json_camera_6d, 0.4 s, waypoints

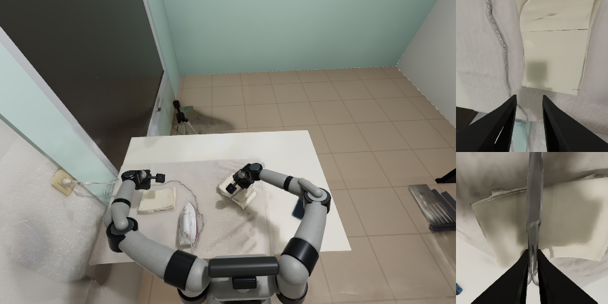R 82 190 1156, 3 62 78, -69 -55 47, 10. L -430 180 1128, -6 50 86, 8 86 -50, 31. Camera 1129, -3 -62 -79
{"right": {"position": [0.082, 0.190, 1.156], "rotation": [-0.727, 0.551, -0.411, -0.686, -0.554, 0.471], "gripper": 0.010}, "left": {"position": [-0.430, 0.180, 1.128], "rotation": [0.995, -0.039, 0.094, 0.081, 0.864, -0.497], "gripper": 0.031}}

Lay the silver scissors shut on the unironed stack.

{"right": {"position": [0.076, 0.171, 1.181], "rotation": [-0.711, 0.562, -0.422, -0.702, -0.534, 0.471], "gripper": 0.000}, "left": {"position": [-0.430, 0.179, 1.127], "rotation": [0.995, -0.040, 0.095, 0.082, 0.864, -0.497], "gripper": 0.032}}
